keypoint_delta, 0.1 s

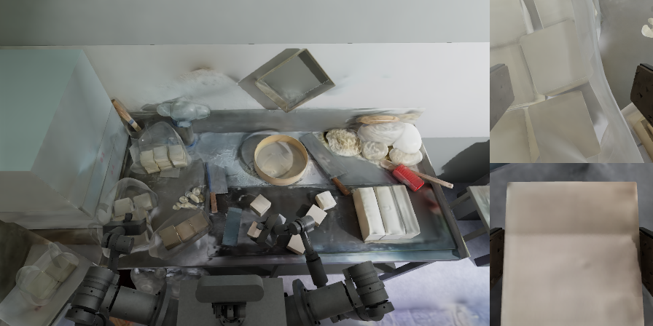R 78 1348 437, -45 86 23, 48 1 88, 78. L -489 1252 453, -4 84 54, 100 1 5, 78. Camera 1400, 1 85 52, 100 -1 0

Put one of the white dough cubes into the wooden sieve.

R500500500502500504498500496 L500500500500500500500500500
